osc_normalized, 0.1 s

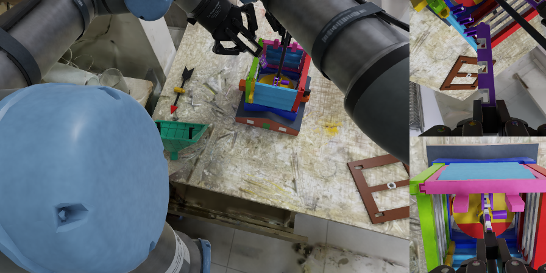R 651 -13 288, -13 1 -99, -8 -100 0, 11. L 536 58 370, -6 -70 -71, 76 -49 42, 14. Camera 91 7 885, 36 21 -91, 23 -96 -13

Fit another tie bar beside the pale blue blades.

[0.003, -0.001, -0.012, 0.000, 0.000, 0.000, 1.00, 0.023, 0.011, 0.005, 0.005, 0.041, 0.040, 1.00]
